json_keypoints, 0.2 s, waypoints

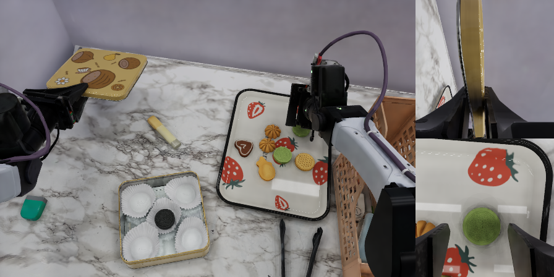R 593 -155 60, 72 6 -69, 7 -100 -1, 61. L 471 358 190, 98 1 -20, 20 1 98, 12. Camera 49 -7 752, 53 10 -84, 19 -98 0
{"right": {"points": [506.5, -161.7, 142.8, 590.4, -114.3, 60.6, 596.1, -195.5, 59.8]}, "left": {"points": [353.3, 356.8, 213.4, 474.1, 358.6, 205.5, 467.8, 358.1, 174.0]}}

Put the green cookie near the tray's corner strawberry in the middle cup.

{"right": {"points": [505.1, -162.7, 142.6, 588.6, -115.0, 60.0, 594.4, -196.6, 59.2]}, "left": {"points": [353.3, 356.9, 213.5, 472.9, 358.6, 199.7, 469.0, 358.4, 180.1]}}
